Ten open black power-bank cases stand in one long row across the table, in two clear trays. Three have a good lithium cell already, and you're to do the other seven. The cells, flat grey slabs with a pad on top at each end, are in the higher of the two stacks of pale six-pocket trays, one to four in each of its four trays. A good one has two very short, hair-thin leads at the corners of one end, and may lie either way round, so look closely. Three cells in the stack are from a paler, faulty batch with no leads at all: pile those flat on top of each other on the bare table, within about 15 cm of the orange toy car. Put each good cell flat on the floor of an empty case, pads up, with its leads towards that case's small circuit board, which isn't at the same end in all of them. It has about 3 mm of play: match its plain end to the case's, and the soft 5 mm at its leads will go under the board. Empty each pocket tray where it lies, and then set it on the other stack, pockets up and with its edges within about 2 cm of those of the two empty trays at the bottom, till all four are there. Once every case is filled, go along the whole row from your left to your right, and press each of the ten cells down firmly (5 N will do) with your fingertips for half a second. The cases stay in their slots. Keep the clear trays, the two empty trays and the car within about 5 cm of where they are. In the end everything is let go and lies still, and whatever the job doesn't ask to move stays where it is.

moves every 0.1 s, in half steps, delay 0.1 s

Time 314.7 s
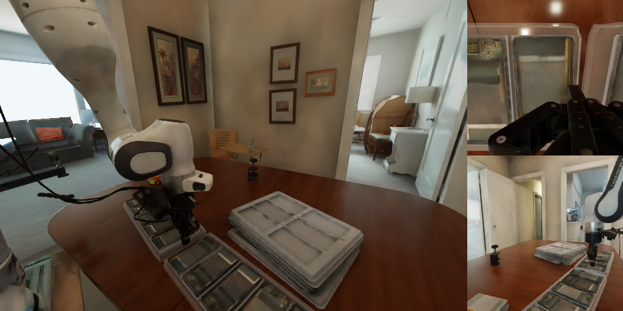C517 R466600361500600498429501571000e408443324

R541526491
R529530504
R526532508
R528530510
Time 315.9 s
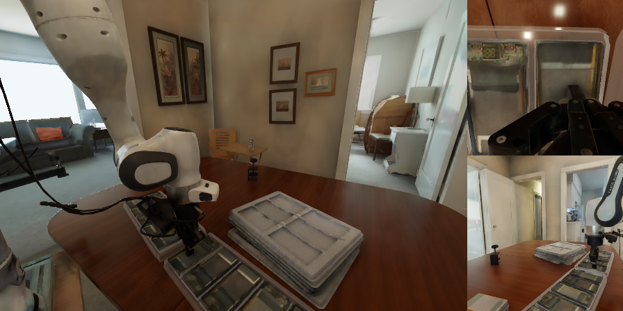C517 R467605358499600497428501570000e413445325

R528532512
R528530512
R528530512
R528530512
R528532512
R528530512
R528530512
R528520512
R528508512
R535484505
R542460497
R564460472
R581464449
R587478438
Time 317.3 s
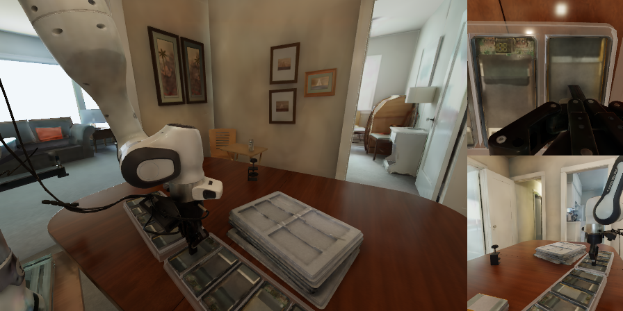C517 R471602356499600498428501570000e412445323

R587494436
R568510457
R551524476
R536532494
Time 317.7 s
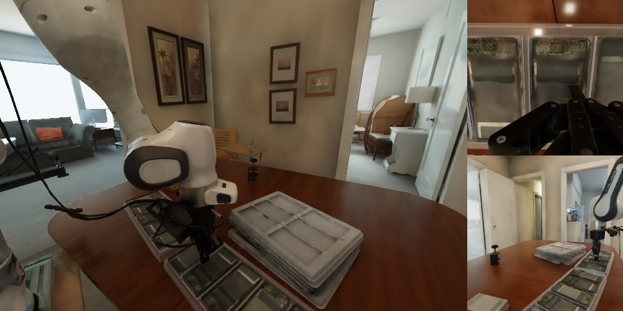C517 R480600346500600498429502570000e413445320

R529534505
R528532510
R530530509
R530528509
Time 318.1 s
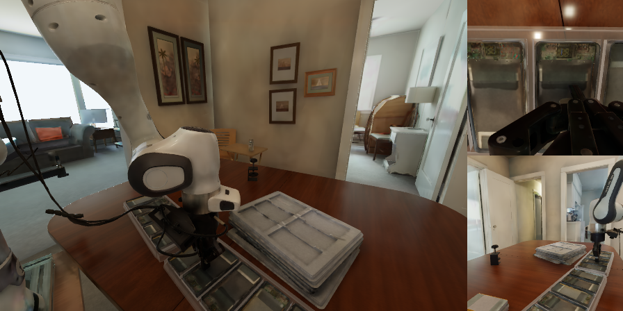C517 R480604345498600497429501570000e417446321

R530528507
R530526507
R530528507
R530528507
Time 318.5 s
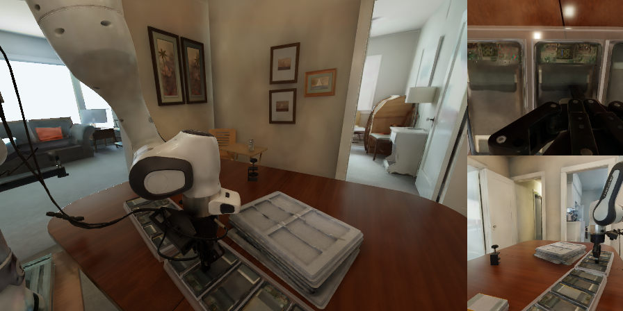C517 R480605345498600497429501570000e418447321

R530528507
R530528507
R530528507
R530528507
R530528507
R530528507
R530528507
R530528507
R530528507
R530516507
R530504507
R538480498
R547458491
R569460465
R586466442
R591482433
